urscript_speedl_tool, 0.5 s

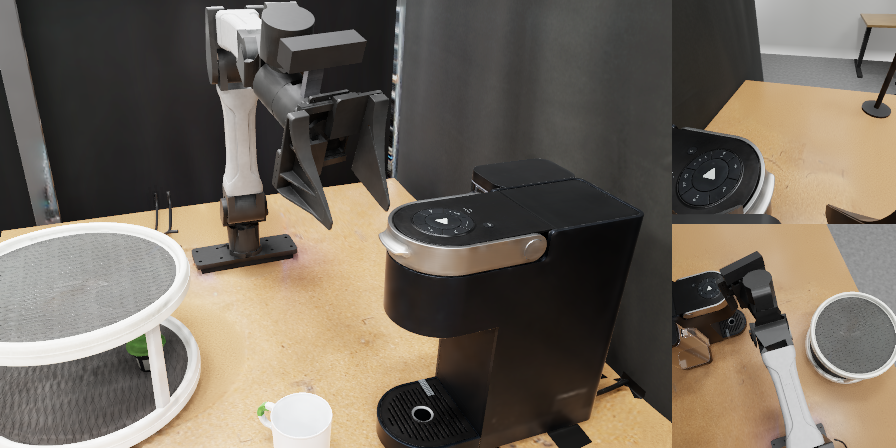R 24 279 584, 54 33 -77, -83 2 -56, 73. Camera 603, 1 45 89, 100 -1 0

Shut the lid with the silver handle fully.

speedl(in_tool([0.010, 0.009, -0.030, 0.00, -0.01, 0.01]), a=5)
rq_move(1)
